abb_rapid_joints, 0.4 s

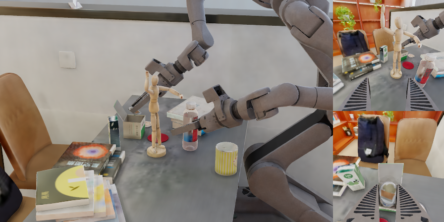R joints 55 -13 -139 -119 141 40 -59, 582 -6 126, 72 1 -69, 1 -100 -1, 47. L joints 103 34 -49 -131 -32 26 -54, 373 315 185, 66 -56 -50, -64 -77 1, 99. Camera 363 1788 845, 5 -92 -38, -100 -5 0
T_ROB_R: MoveAbsJ [54.9,-12.5,-139.3,-118.6,141.3,40.1,-59.2], vmax, fine, tool0;
T_ROB_R: g_MoveTo 46.9;
T_ROB_L: MoveAbsJ [103.2,33.6,-49.1,-131.1,-32.3,26.4,-53.6], vmax, fine, tool0;
T_ROB_L: g_MoveTo 99.4;

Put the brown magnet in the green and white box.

T_ROB_R: MoveAbsJ [55.8,-5.7,-145.4,-119.1,143.2,50.0,-57.0], vmax, fine, tool0;
T_ROB_R: g_MoveTo 36.9;
T_ROB_L: g_MoveTo 99.9;
